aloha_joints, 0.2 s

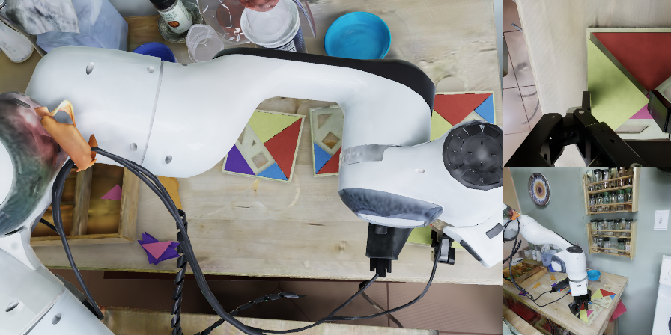R joints 44 56 -80 -144 76 122 1, 302 -299 24, -1 0 -100, 100 -10 -1, 59. Camera 144 -205 856, 28 24 -93, 7 -97 -23
[0.765, 0.981, -1.397, -2.521, 1.334, 2.131, 0.018, 0.67]

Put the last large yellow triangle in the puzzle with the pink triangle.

[0.760, 0.980, -1.383, -2.524, 1.352, 2.137, 0.018, 0.56]
